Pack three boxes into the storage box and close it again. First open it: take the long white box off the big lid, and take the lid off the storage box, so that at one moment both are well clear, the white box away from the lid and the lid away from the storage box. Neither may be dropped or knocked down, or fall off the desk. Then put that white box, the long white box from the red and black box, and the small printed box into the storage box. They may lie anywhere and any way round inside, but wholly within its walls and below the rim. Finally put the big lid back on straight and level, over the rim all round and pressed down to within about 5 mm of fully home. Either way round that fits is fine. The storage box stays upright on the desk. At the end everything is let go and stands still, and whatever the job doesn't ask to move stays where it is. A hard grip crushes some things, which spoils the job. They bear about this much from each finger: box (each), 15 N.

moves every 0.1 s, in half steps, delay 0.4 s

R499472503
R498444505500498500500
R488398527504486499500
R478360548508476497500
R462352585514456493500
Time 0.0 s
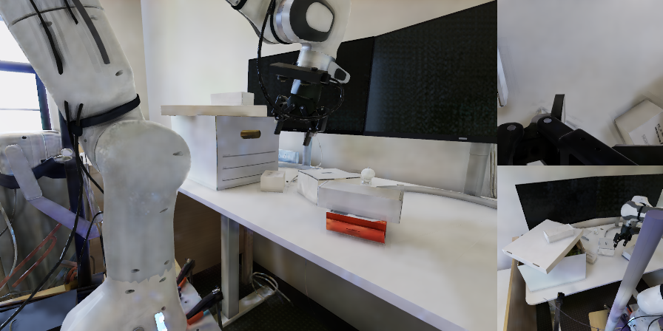C512 R527519412475596512426473562088e446435337

R448360613518442492500
R441390635522430490500
R440416645522424490500
R444444650520420491500
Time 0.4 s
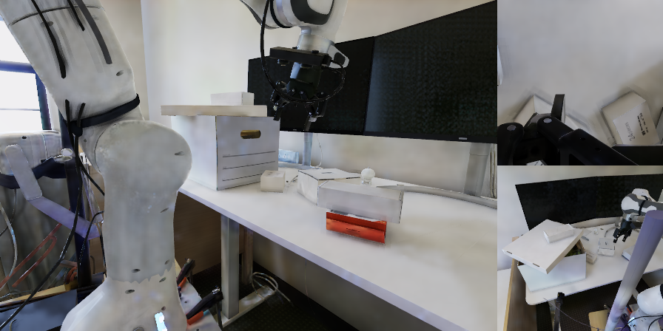C512 R526503418476596513420473554088e447435337

R447460654521420493500
R453452652521420493500
R457438652523422492500
R458422654524422490500
